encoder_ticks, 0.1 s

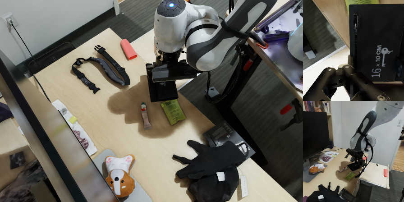R joints 3 32 -16 -122 17 152 86, 551 -139 76, 0 0 -100, 94 -34 0, 64. Camera 808 257 832, -20 -40 -89, -89 46 0
2079,2408,1870,665,2238,3776,3022,64

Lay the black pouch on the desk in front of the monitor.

2106,2436,1878,719,2234,3746,3056,24
